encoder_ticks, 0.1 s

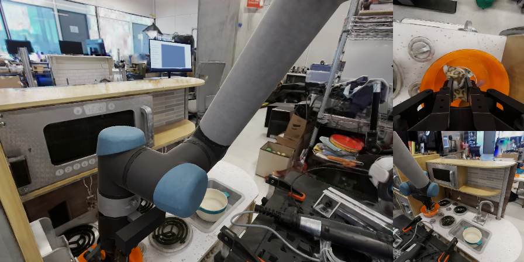R joints -167 -47 110 -155 -83 185, 530 288 149, 2 12 -99, -14 98 12, 17. Camera 234 393 572, 61 -70 -37, -74 -67 5
148,1511,3296,282,1098,4157,17

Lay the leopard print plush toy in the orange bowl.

149,1520,3293,277,1098,4158,0
